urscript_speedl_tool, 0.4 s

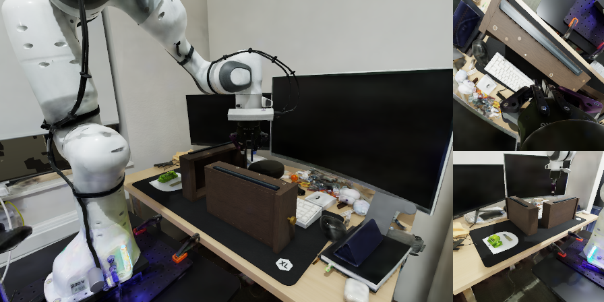R 72 259 761, -1 100 -2, -99 -1 14, 19. Camera 488, -1 29 96, 100 3 0

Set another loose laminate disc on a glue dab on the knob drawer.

speedl(in_tool([0.100, -0.051, 0.000, 0.00, -0.01, 0.03]), a=5)
rq_move(200)
